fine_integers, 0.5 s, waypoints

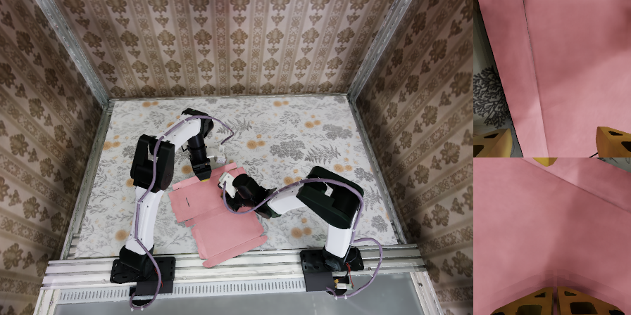R 253 40 15, 44 61 -66, 81 -59 -1, 0. L 325 121 37, -39 -8 -92, -88 -26 40, 48. Camera -146 25 935, 52 -3 -86, -5 -100 1
25267,3987,1460,-22850,-11572,-10305,0,32513,12114,3663,22394,-16883,-3859,4837

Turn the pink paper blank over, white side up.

19605,5109,3582,-22257,-13089,-9304,0,34710,12213,2185,22547,-17346,-3287,4748
